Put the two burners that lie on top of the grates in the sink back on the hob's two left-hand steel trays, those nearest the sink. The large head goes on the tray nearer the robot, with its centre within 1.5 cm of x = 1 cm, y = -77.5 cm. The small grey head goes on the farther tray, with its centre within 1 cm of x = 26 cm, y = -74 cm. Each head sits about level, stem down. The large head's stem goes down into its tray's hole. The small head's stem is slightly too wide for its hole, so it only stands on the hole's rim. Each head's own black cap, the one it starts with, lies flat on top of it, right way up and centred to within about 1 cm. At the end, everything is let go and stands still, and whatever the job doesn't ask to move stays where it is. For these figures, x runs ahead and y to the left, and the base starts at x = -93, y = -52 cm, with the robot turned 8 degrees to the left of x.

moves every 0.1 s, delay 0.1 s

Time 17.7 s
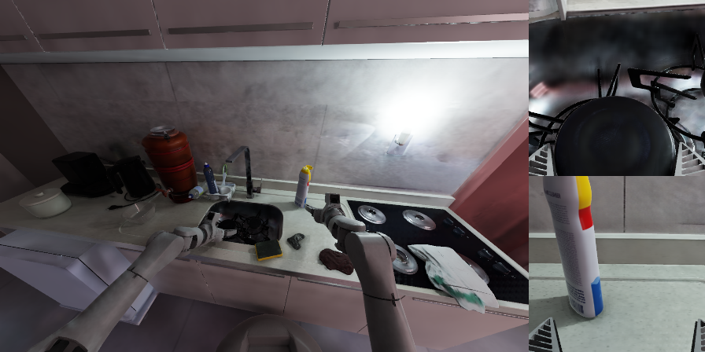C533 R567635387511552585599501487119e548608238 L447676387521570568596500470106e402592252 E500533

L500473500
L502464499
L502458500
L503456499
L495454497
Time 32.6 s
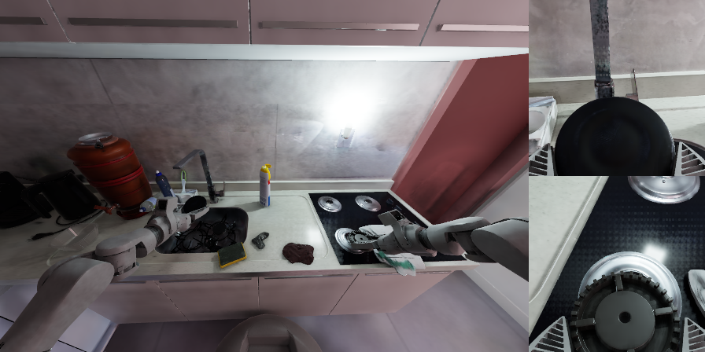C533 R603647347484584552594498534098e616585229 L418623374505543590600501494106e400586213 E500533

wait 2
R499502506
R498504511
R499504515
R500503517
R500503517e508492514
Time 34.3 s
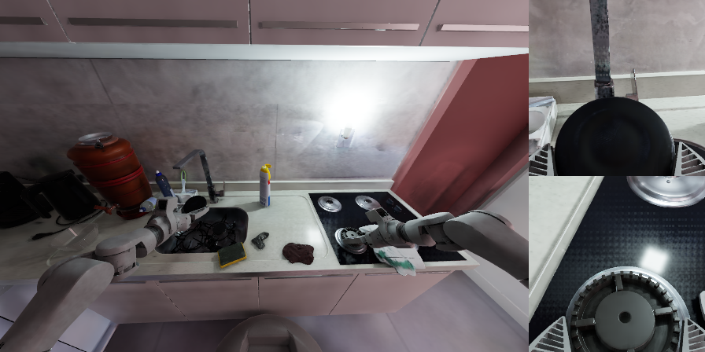C533 R601655358484584552594498534098e620582237 L418623374505543590600501494106e400586213 E500533

R501503501e506492500
R501502501e506492500
R502502500
R500502500499501500522
R499502500500501501522
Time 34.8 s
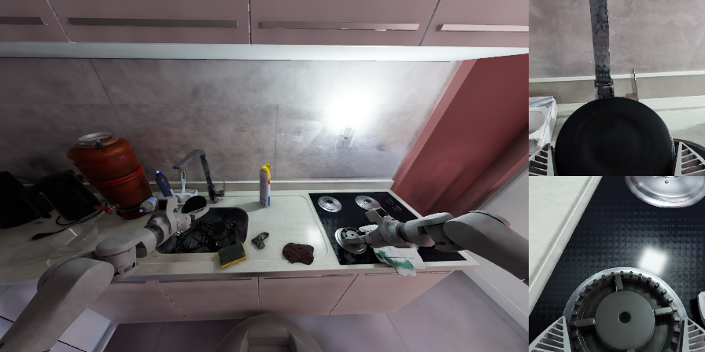C533 R602656358484584552594497534101e621580237 L418623374505543590600501494106e400586213 E500533

R500501500500500501516
hold
hold
hold
hold
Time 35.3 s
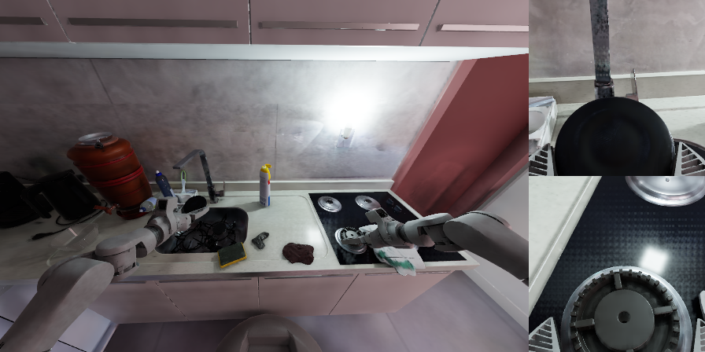C533 R601656358484584552594498533118e621580236 L418623374505543590600501494106e400586213 E500533

R502493497
R503487495
R507478483503499502500
R511471473507498504500
R513476463508497504500e498484439
R513481458507497505500e493485439
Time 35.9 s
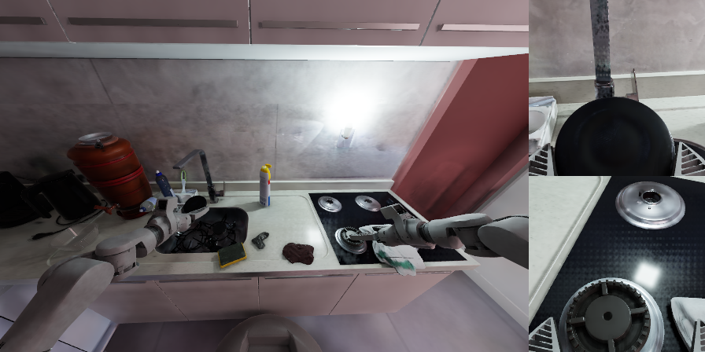C533 R607643355481578559594497534118e622576226 L418623374505543590600501494106e400586213 E500533

R515480459507497505500
R516478460507498505500
R517476462508498505500
R518474463508498505500
R520473464509499505500
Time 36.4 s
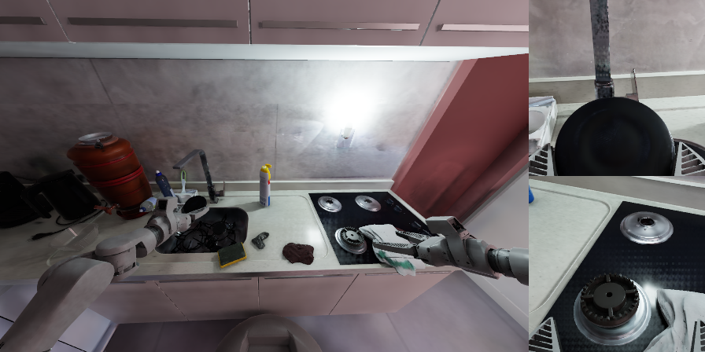C533 R615628338471566569592500539118e616571201 L418623374505543590600501494106e400586213 E500533

R522474465509499504500
R514486477505500502500
R507497490
R501501498
hold
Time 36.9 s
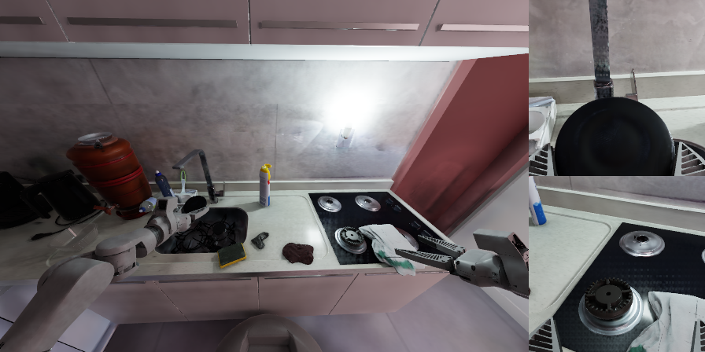C533 R622620328467558575592501540118e610569190 L418623374505543590600501494106e400586213 E500533

hold
L502502501e501502501
L510508505499500497490e504506506
L520516510498500493490e508512513
L532523515497501490490e512518520
L548528519496502487490e517522527
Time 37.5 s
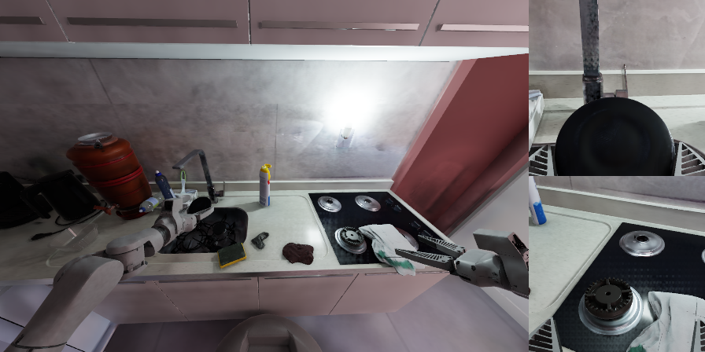C533 R622620328467558575592500540118e610569190 L424628377509545589600495493106e402589217 E500533

L565529524496503484490e521524535
L583527527495505483490e525525543
L601520529495508483490e529524552
L619511528495511484490e533520559
L634503522495514485490e537515565
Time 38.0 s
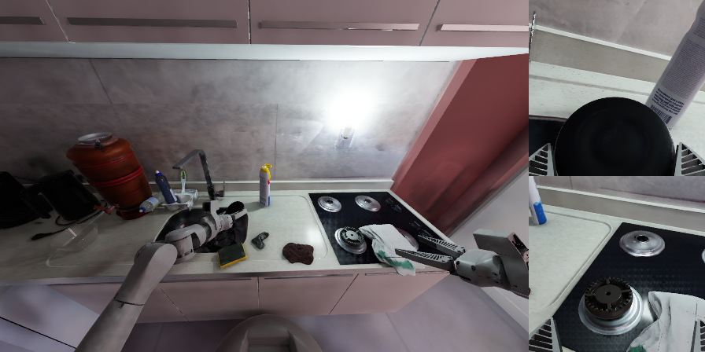C533 R622620328467558575592500540118e610569190 L467644388531547582593467484105e413600237 E500533

L645492514495517488490e540508569
L650484504496520491490e543499572
L649477492497522495490e545490572
L642476479498523499490e546482569
L630477469500523503490e546474565
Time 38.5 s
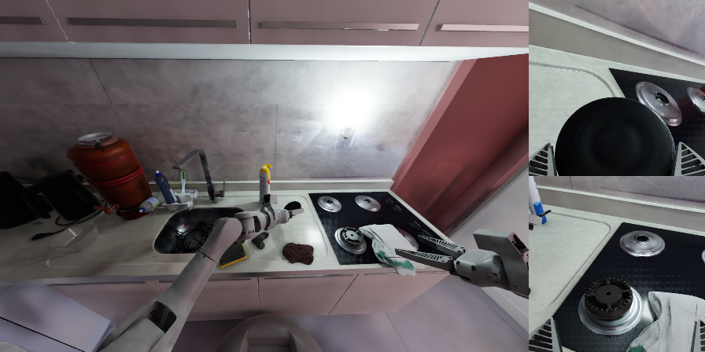C533 R622620328467558575592500540118e610569190 L542642387563547561576450459105e433601269 E500533

L613482462502522507490e545467559
L593489461505521510490e543462553
L573497463506519512490e541459545
L553503470507516514490e538458538
L536506479509514515490e535459530
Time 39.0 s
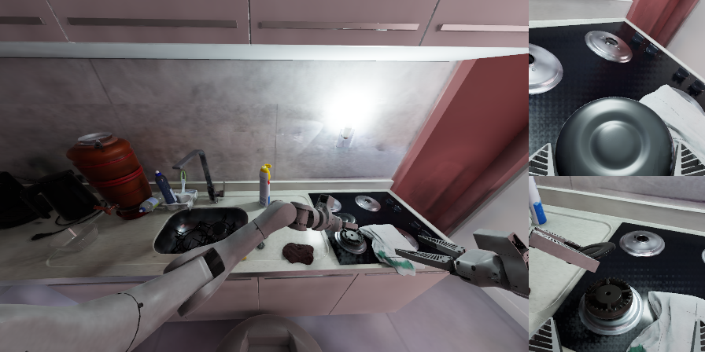C533 R622620328467558575592500540118e610569190 L592640366574556537562463431105e454586295 E500533

L522509488510511515490e530462524
L511511494509509514490e525466518
L504508501508506511490e520472512
L500505504506504508490e514479508
L499503504504502505490e509487505
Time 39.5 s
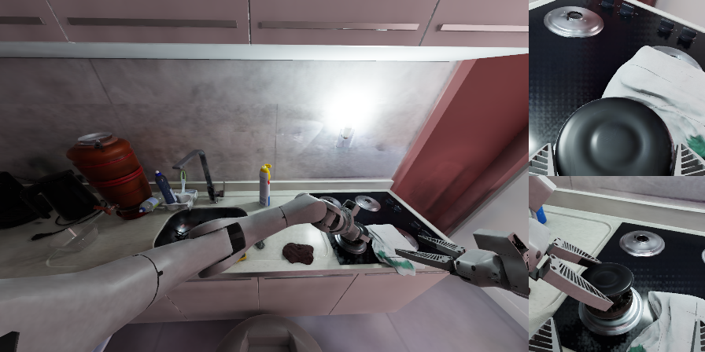C533 R622620328467558575592500540118e610569190 L601645360566568533555487418105e467570305 E500533

L499500503502501503490e504494502
hold
L498501501
L497502502
L497502502
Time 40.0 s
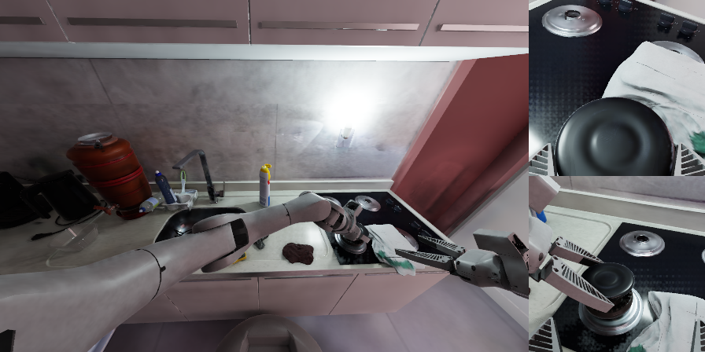C533 R622620328467558575592500540118e610569190 L602646361564569534554490417105e469568306 E500533

L498501501
hold
hold
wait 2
L500506500
L499512500
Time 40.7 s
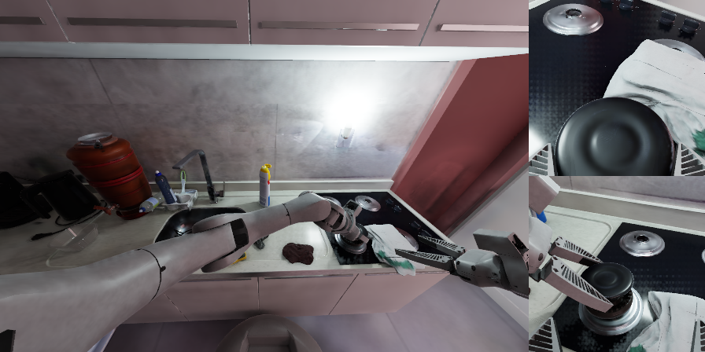C533 R622620328467558575592500540118e610569190 L601646361563569534555491417105e469568306 E500533

L500513499
L502513498
L502513499
L502510498
L503508498
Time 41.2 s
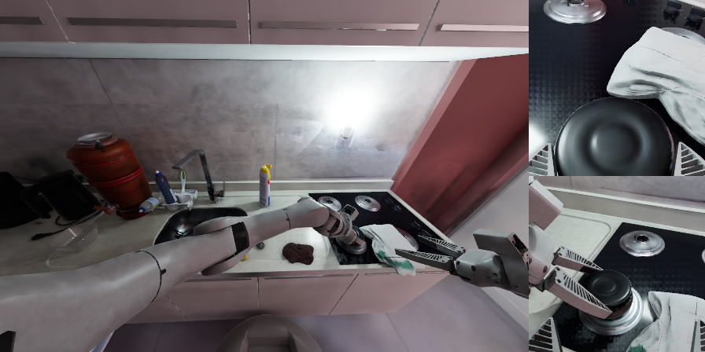C533 R622620328467558575592500540118e610569190 L600653362563570534555492417105e470569305 E500533

L503505498
L503503498
L503502498
L502502498
L502501498
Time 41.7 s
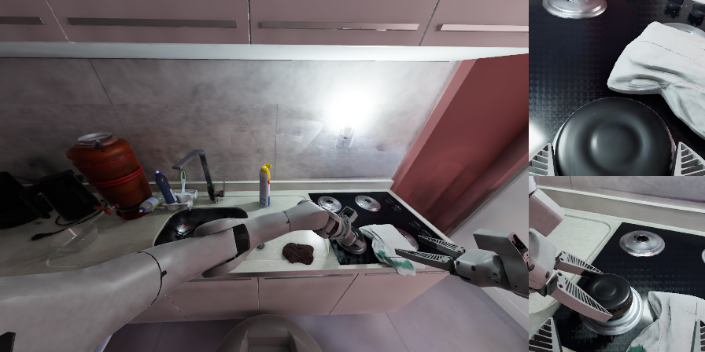C533 R622620328467558575592500540118e610569190 L600655361563570534555491417105e470569305 E500533

L502501498
L502500498
L502500499
L502500499
L502500499
L502499499500500499517
L501499499500500499517
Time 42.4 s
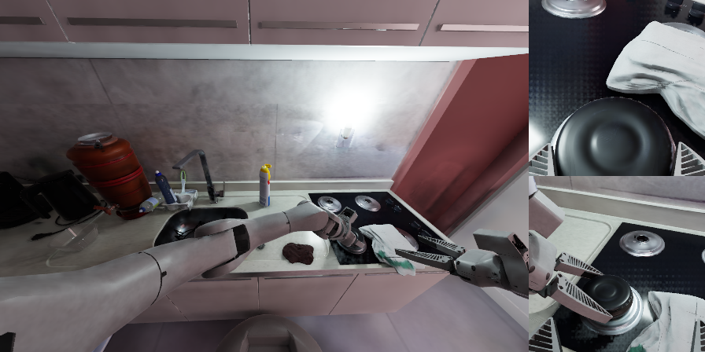C533 R622620328467558575592500540118e610569190 L601656361563569534555491417106e470569304 E500533

L500500499500500500513e500496502
Le501495502
L500498503
hold
hold
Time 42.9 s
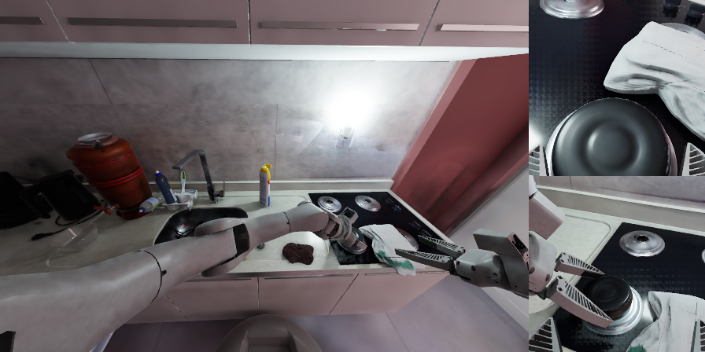C533 R622620328467558575592500540118e610569190 L601656361564569534554491417118e470569305 E500533

L499493498
L497486498
L489473495503500498500
L481463492507500496500
L475462488509500495500
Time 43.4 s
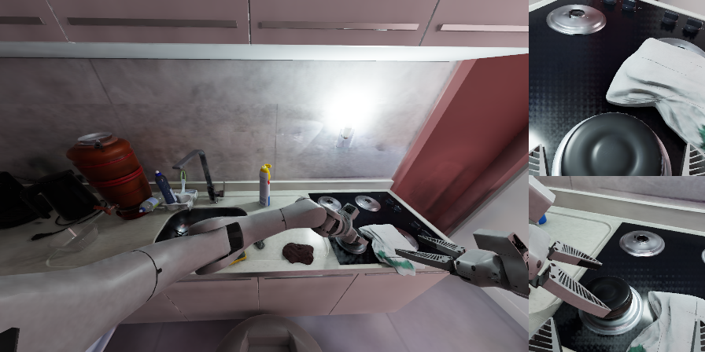C533 R622620328467558575592500540118e610569190 L599646361565566537555493417118e464570306 E500533

L473464486509500495500
L473465486509500494500
L473465486509500494500
L482479493505499497500
L493494498
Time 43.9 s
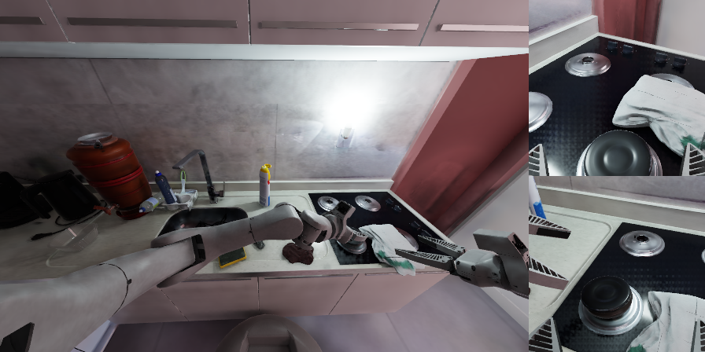C533 R622620328467558575592500540118e610569190 L588627355571553547555500416118e444577303 E500533

L499502499
L500503497
L500503497
L500503497
L499502497
L500502498
hold
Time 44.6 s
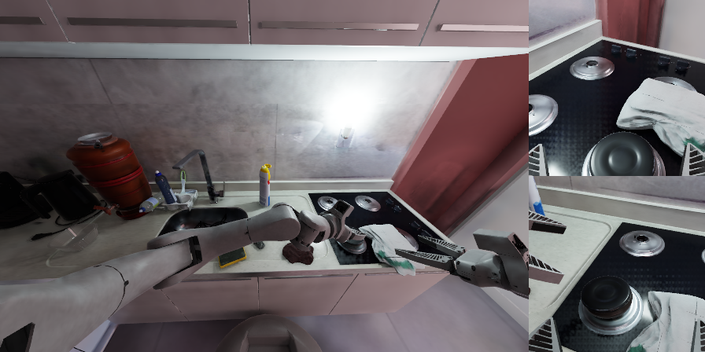C533 R622620328467558575592500540118e610569190 L587626355571552548556501417118e442578302 E500533

hold
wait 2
L500498501e499501499
L499493505499499497500e497505496
L498487511499498494500e493511490
L493482518499496492500e491517484
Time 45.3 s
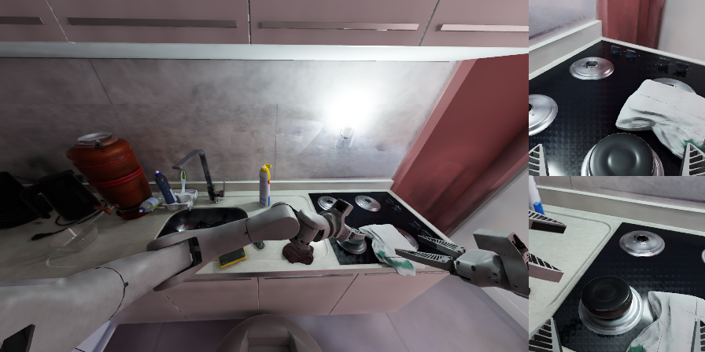C533 R622620328467558575592500540118e610569190 L586625356571551548556499417118e442580301 E500533

L487480523498494490500e488522478
L477484529497493490500e486525472
L464491535497491490500e483528466
L449500538498489492500e481529460
L433511539497488493500e479529454
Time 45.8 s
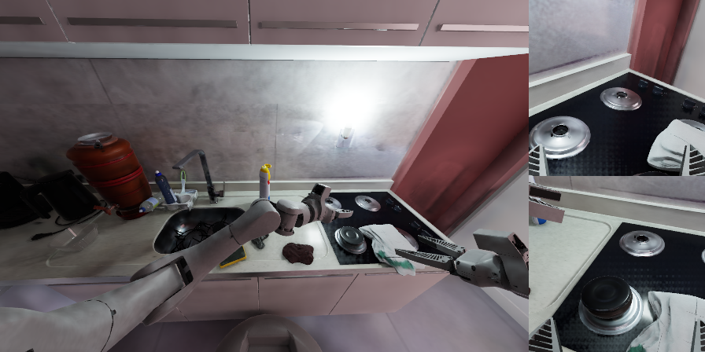C533 R622620328467558575592500540118e610569190 L574614373572539557565486426118e435590288 E500533

L417523538497486496500e478527448
L403536533496485499500e478524444
L392547523495485502500e478520440
L382556511495485505500e478515437
L377561498494485507500e479510435
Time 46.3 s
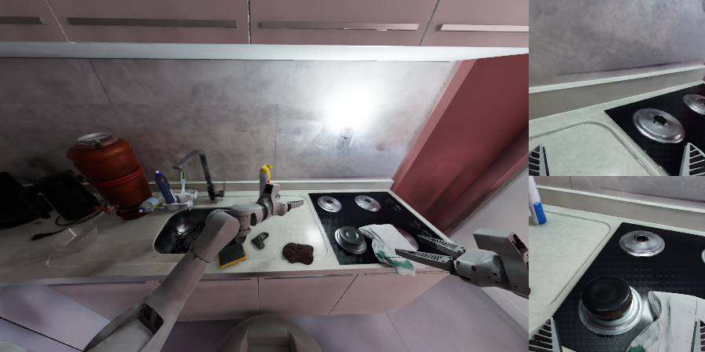C533 R622620328467558575592500540118e610569190 L524626392557539573582481446118e425601263 E500533

L375563485493486509500e480505436
L377560474493488511500e482499439
L384555465492489512500e484495444
L395547459492491511500e486492450
L409538458493493510500e488491456
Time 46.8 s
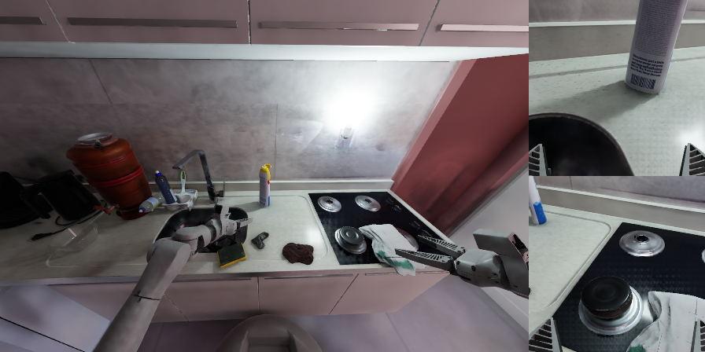C533 R622620328467558575592500540118e610569190 L462653383531554578595492468118e417602235 E500533

L426529462494494509500e491491465
L446519471495496507500e494492475
L468511481497498505500e496495485
L487504492e498498493
L497501498
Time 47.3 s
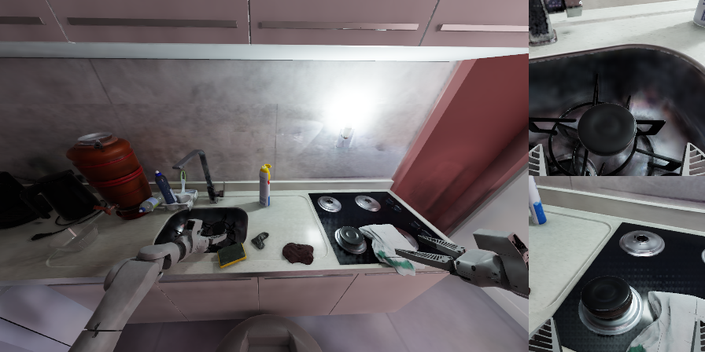C533 R622620328467558575592500540118e610569190 L434663369518564575597500476118e413599221 E500533

L497498501
L497498501
L498498501
L498498501
L498499500
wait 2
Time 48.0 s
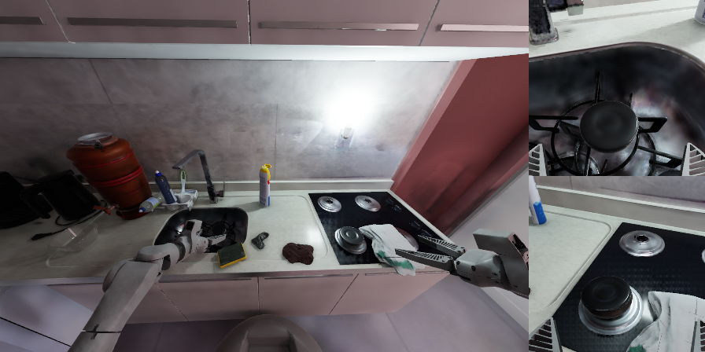C533 R622620328467558575592500540118e610569190 L433664368518564575597501477118e413599221 E500533

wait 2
L500502506500500500492
L501505511500500499492
L501506515500500499495
L502506515
L501503511
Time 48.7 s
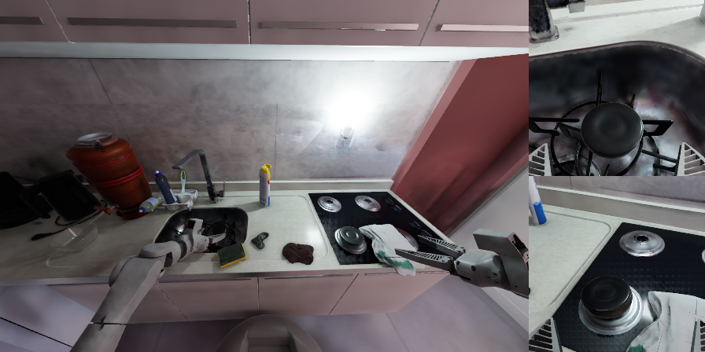C533 R622620328467558575592500540118e610569190 L433666372518564575597500477110e413600225 E500533

L501503511499499500492
L501505513499499500492
L500507515499499500494
L499508514
L499504511
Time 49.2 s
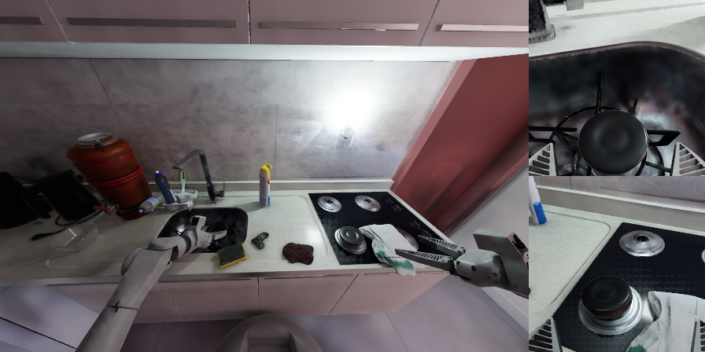C533 R622620328467558575592500540118e610569190 L433669377518565574597500477102e414601231 E500533

L500506510
L502509510
L502511511
L501506509
L501506508
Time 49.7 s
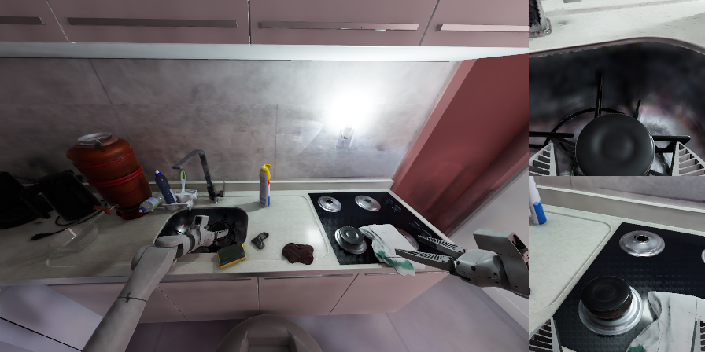C533 R622620328467558575592500540118e610569190 L434673382518565574597500477101e415601235 E500533

L501508509
L501506507
L500502504
L500499501
L499498500
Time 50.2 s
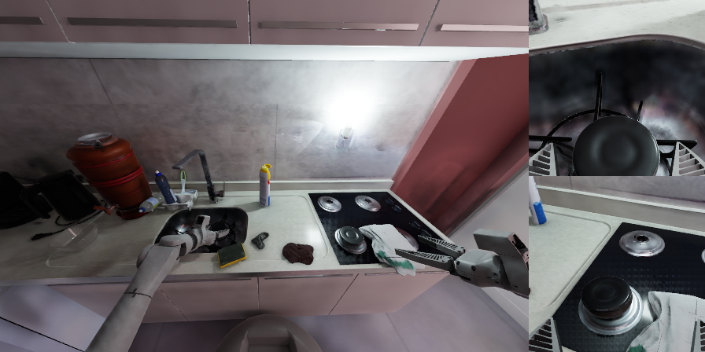C533 R622620328467558575592500540118e610569190 L434675384518565574597500477101e415602238 E500533

hold
hold
L500501499500500500492
L500501499500500500492
L500500500500500500484
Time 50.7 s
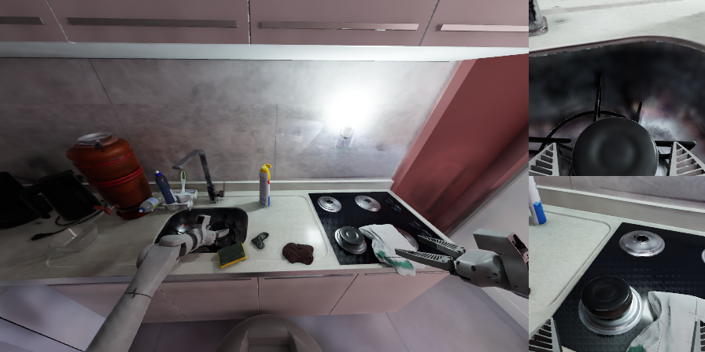C533 R622620328467558575592500540118e610569190 L434675384518565574597500477095e415602238 E500533

L500500501500500500484
L500500501500500500484
L500499500500500500484
L500499500500500500492
L500500500500500500484
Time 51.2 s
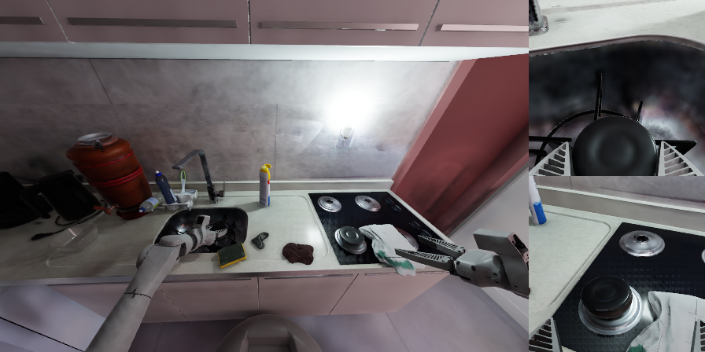C533 R622620328467558575592500540118e610569190 L434675384518565574597500477076e415602238 E500533

L500500500500500500492
L500500500500500500492
L500493500500500500492
L500486500
L500473500
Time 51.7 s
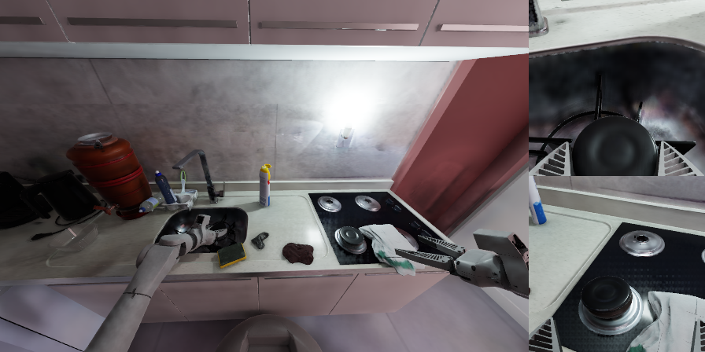C533 R622620328467558575592500540118e610569190 L434673384517565574597500477076e415602238 E500533

L501464500
L502457500
L502454500
L494455494
L485458487
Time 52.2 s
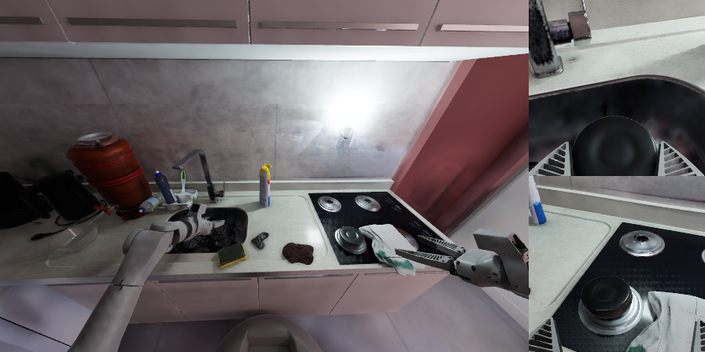C533 R622620328467558575592500540118e610569190 L433655384517565574598500478076e413600237 E500533

L475462480504495500490
L470466475508490499490
L469472471509488499490
L468473471510489499490
L467473471510489499490
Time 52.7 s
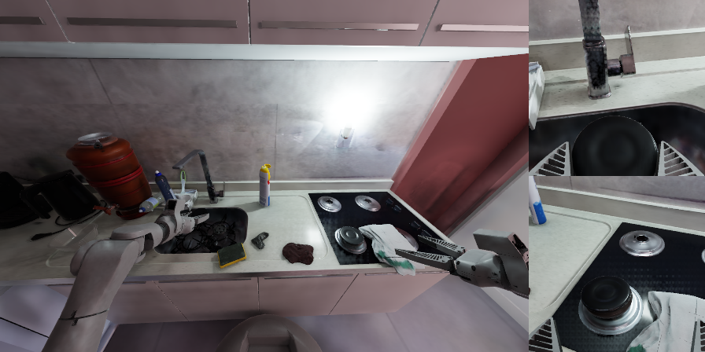C533 R622620328467558575592500540118e610569190 L417635374506556583600503491076e416600223 E500533

L465473470510488499490
L465473471510488498490
L465474471511488498490
L480485482507492499490
L496497493502497499490
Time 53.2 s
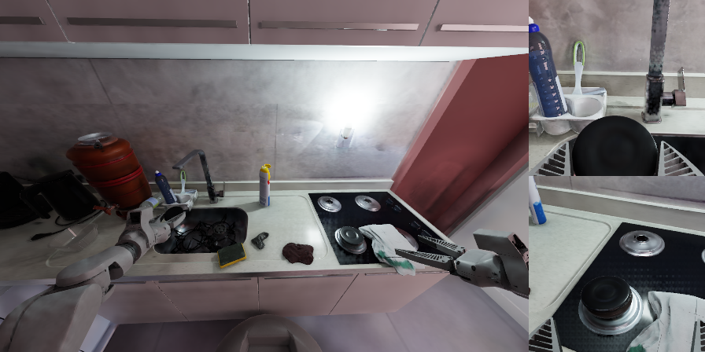C533 R622620328467558575592500540118e610569190 L398621360488541591599502512076e428599203 E500533

L502499499e497498498
Le495498498
hold
hold
hold
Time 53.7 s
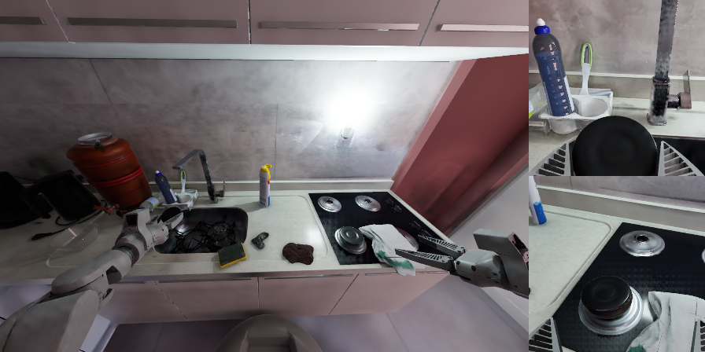C533 R622620328467558575592500540118e610570191 L398621359487540591599501514076e430598201 E500533

R499500500e500501500
R497502503501501502500e499504502
R494505508502502504500e497508504
R491508513502503506500e496513507
R488509518503503508500e494517509
R484511522504504509500e492521512
R481513527504505510500e490524514
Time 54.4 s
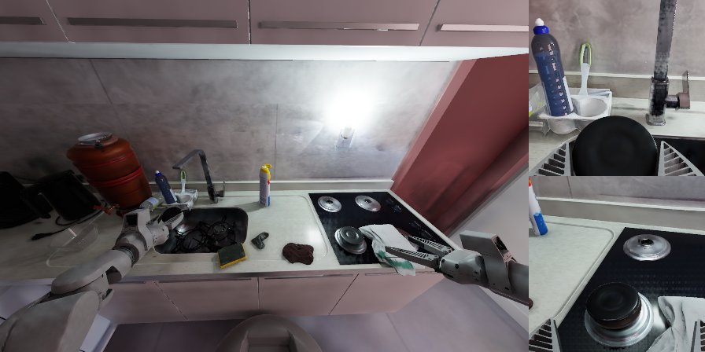C533 R616625332465553577593508537118e608575193 L398621359487540591599501514076e430598201 E500533

R475513531505505512500e488527517
R469514536505504514500e487529521
R463513540504504515500e486530524
R457511545504504515500e484530528
R448511548504503515500e482530531
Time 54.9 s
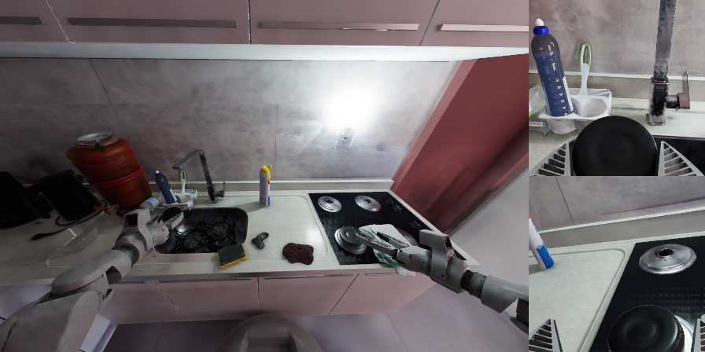C533 R599634348459541582591527532118e601588202 L398621359487540591599501514076e430598201 E500533

R440509550503502516500e481529534
R432504553502501516500e481528538
R423500553502499516500e480526542
R414496552501497515500e479524545
R408491550501496514500e479520547
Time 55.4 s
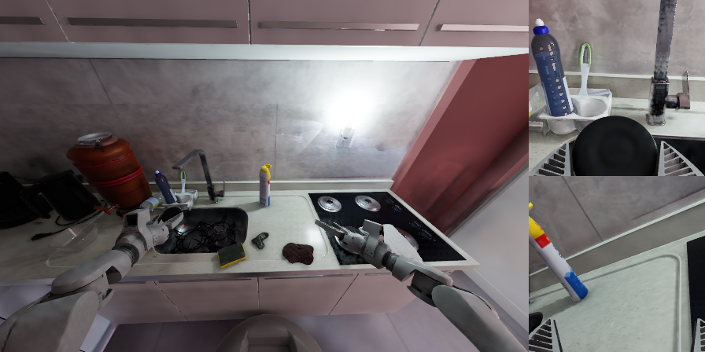C533 R562640370450528582580551531118e591601219 L398621359487540591599501514076e430598201 E500533

R401486546500494512500e479517549
R396482540499492510500e479513551
R392478534499490508500e479509552
R390478525499489506500e480505552
R391477516499488503500e481501551
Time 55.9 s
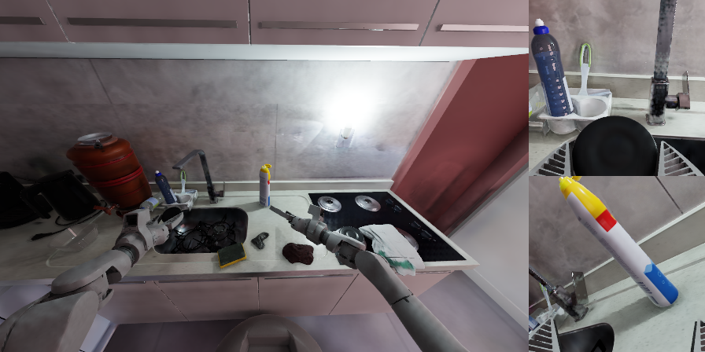C533 R508637385434521573564566539118e580608241 L398621359487540591599501514076e430598201 E500533

R395478507499488500500e482498550
R400480499500487498500e483494549
R407486492500487495500e485491549
R417491488501488492500e487488547
R428496484502488489500e488485545
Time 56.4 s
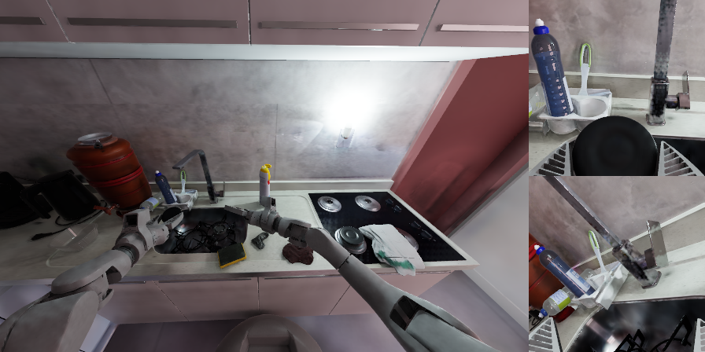C533 R456633379420526554556566551118e571606263 L398621359487540591599501514076e430598201 E500533

R441503483503489487500e490483543
R453510483504490486500e492481541
R466516485505491485500e493480538
R478519492506492484500e494479536
R489522496507493483500e495478533
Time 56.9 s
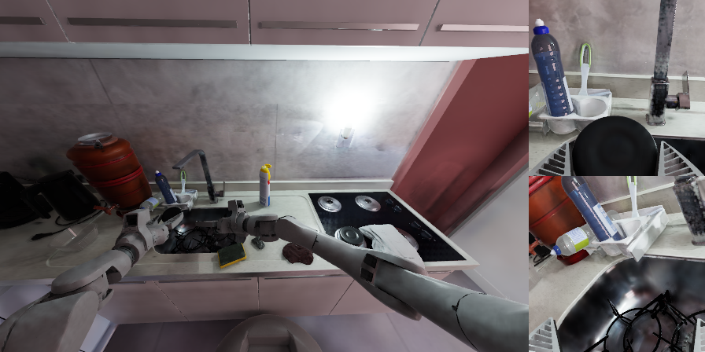C533 R430642366420544540559549564118e567598282 L398621359487540591599501514076e430598201 E500533

R499523501508495483500e496478531
R507523506508496483500e498478528
R514520512508497484500e498478526
R518517516508498485500e498479523
R521516518507499486500e499481519
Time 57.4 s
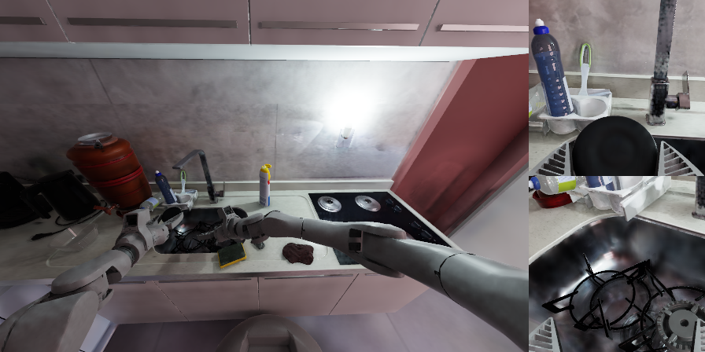C533 R432657365432561540563522574118e565589295 L398621359487540591599501514076e430598201 E500533

R521512519507499488500e499483516
R521509517506500490500e500485514
R518507515505500492500e501488511
R513503513504500494500e500491508
R508500509503500496500e499494505
